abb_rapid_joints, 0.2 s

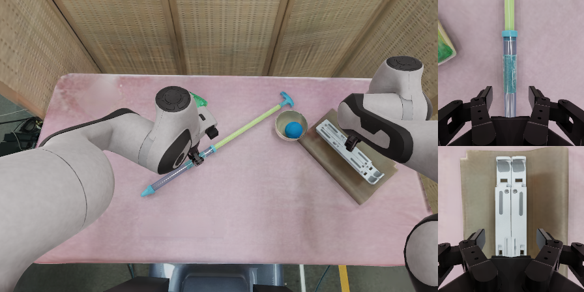R joints -27 31 12 -104 -23 125 91, 577 -463 90, -18 -17 -97, -67 74 0, 70. L joints -2 12 -16 -133 6 144 -16, 491 87 107, -1 0 -100, -78 -63 1, 50. Camera 240 -21 856, 35 2 -94, 7 -100 0
T_ROB_R: MoveAbsJ [-27.2,31.2,11.6,-104.4,-22.7,125.3,91.1], vmax, fine, tool0;
T_ROB_R: g_MoveTo 70.0;
T_ROB_L: MoveAbsJ [-2.4,11.6,-16.3,-133.4,5.6,144.0,-16.4], vmax, fine, tool0;
T_ROB_L: g_MoveTo 49.7;

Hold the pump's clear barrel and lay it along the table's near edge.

T_ROB_R: MoveAbsJ [-27.3,30.2,11.8,-104.6,-22.1,124.4,90.6], vmax, fine, tool0;
T_ROB_R: g_MoveTo 69.9;
